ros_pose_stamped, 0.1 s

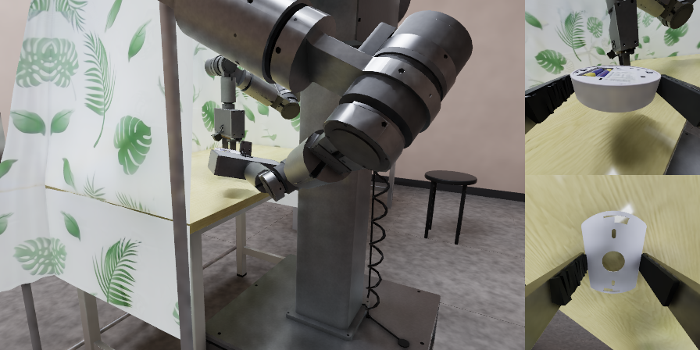R 321 -48 54, 1 1 -100, 85 -53 0, 58. L 179 112 104, 78 -63 0, -62 -76 -22, 93. Camera -369 835 278, 52 -82 -24, -84 -54 0
right_pose: {position: {x: 0.3214, y: -0.0477, z: 0.0540}, orientation: {x: -0.874, y: -0.486, z: -0.004, w: 0.001}}
right_gripper: {position: 0.0582}
left_pose: {position: {x: 0.1794, y: 0.1124, z: 0.1040}, orientation: {x: 0.636, y: -0.310, z: 0.688, w: 0.161}}
left_gripper: {position: 0.0932}

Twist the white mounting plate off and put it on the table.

right_pose: {position: {x: 0.3236, y: -0.0500, z: 0.0408}, orientation: {x: -0.874, y: -0.486, z: 0.001, w: 0.000}}
right_gripper: {position: 0.0541}
left_gripper: {position: 0.0793}
